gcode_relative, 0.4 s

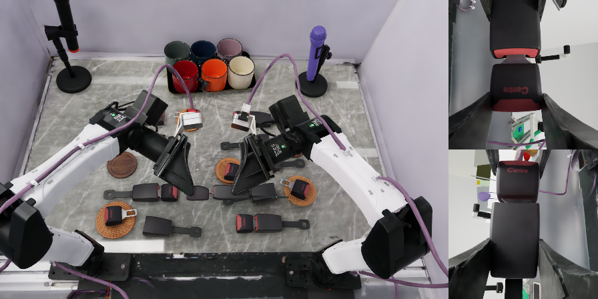R 127 -48 294, -43 89 -14, 36 3 -93, 49. L 118 45 292, -46 -88 -16, -35 1 94, 51. Camera -165 12 963, 49 -4 -87, 2 -100 6

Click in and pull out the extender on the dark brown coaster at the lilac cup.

T1 G91 G1 X-0.4 Y-2.1 Z-0.2 A-0.4 B1.2 C-0.2 S4.9
T2 G91 G1 X-1.9 Y1.9 Z1.4 A0.5 B1.4 C0.1 S8.3
